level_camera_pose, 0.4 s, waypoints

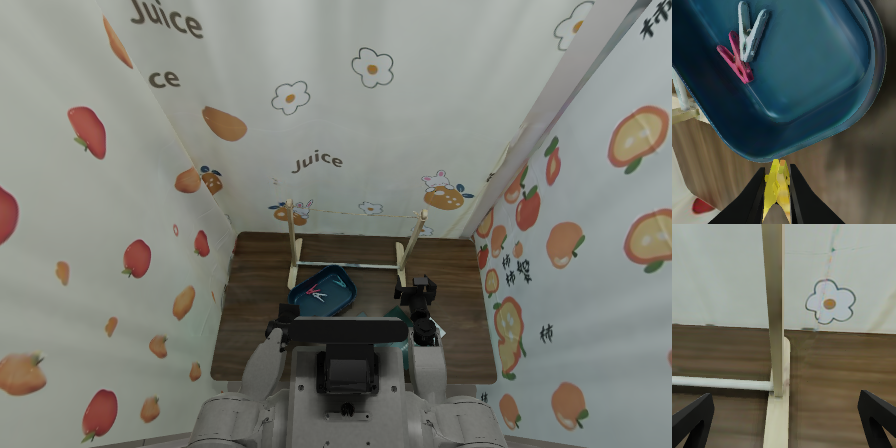R 254 1145 401, -1 34 94, 100 -1 1, 89. L -160 1197 298, 6 86 50, -10 50 -86, 15. Camera 1304, -1 88 47, 100 1 0
R563786350499534594600499501089 L460799324506586550490550414015

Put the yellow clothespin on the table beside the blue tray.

L440816312495593536513536408000
